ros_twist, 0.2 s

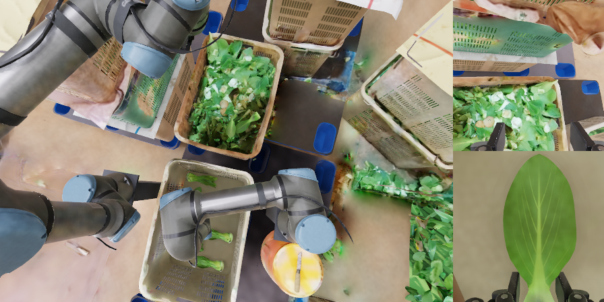R -53 154 158, 0 0 -100, -29 -96 0, 38. L 522 71 1025, 45 29 -84, 89 -19 41, 65. Camera 99 -133 1533, 17 8 -98, 16 -99 -6

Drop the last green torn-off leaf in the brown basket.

right_twist: {linear: {x: 0.000, y: -0.001, z: -0.003}, angular: {x: 0.00, y: 0.00, z: 0.00}}
right_gripper: {position: 0.038}
left_twist: {linear: {x: 0.000, y: 0.000, z: 0.000}, angular: {x: 0.00, y: 0.00, z: 0.00}}
left_gripper: {position: 0.066}
